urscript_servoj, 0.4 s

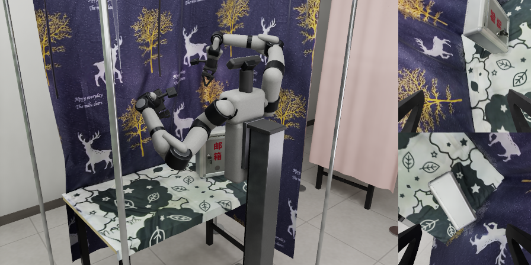R joints -110 50 -72 -99 103 82 3, 397 -138 567, 30 1 -95, 64 -74 20, 89. L joints 45 70 89 -139 55 -10 -78, 314 198 495, 32 -78 -53, -74 15 -66, 89. Camera -1025 1100 959, 72 -60 -34, -64 -77 0
servoj([-1.9187, 0.8751, -1.2507, -1.7220, 1.8002, 1.4269, 0.0573]) # right
rq_move(1) # right
servoj([0.7936, 1.2241, 1.5610, -2.4341, 0.9672, -0.1720, -1.3622]) # left
rq_move(2) # left

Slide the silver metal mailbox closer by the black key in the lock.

rq_move(2) # right
servoj([0.8105, 1.2479, 1.1512, -2.4110, 1.2966, 0.1575, -1.2459]) # left
